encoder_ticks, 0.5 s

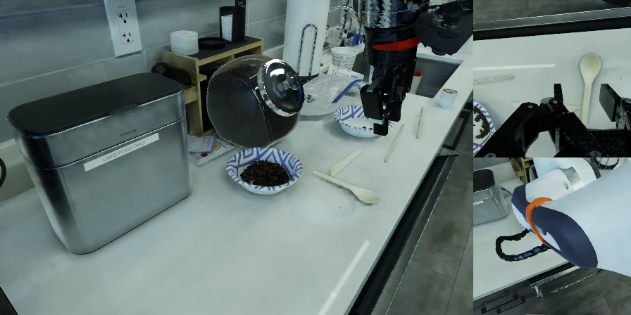R joints 7 -13 16 -141 -8 121 9, 396 124 158, -6 -22 -97, -31 93 -19, 45. Camera 74 581 405, 74 -39 -54, -46 -89 0
2127,1897,2225,443,1953,3420,2145,45

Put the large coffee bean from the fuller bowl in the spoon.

2191,2207,2287,729,1916,3391,2056,40
